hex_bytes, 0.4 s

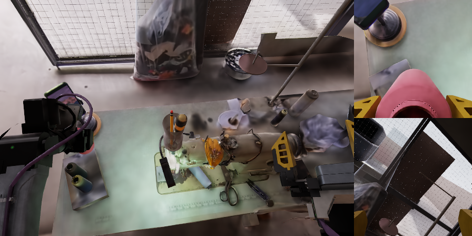R 230 271 142, -14 -29 95, 79 -61 -7, 76. L -274 578 271, -4 85 52, 100 4 0, 50. Camera 852, 5 86 52, 100 -5 0

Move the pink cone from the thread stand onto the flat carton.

8058327FB7DA7F380B2F36F4578AD68D16F95A19DE
